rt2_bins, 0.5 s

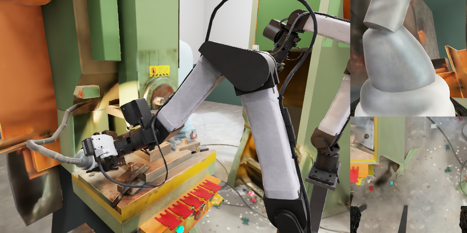R 271 -270 310, 47 1 -88, 1 -100 -1, 94. L 485 397 119, 68 62 -39, 57 -11 81, 63. Camera -42 617 384, 65 -71 -26, -74 -67 0

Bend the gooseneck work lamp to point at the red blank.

0 128 128 128 128 128 128 0 125 132 131 125 126 139 0
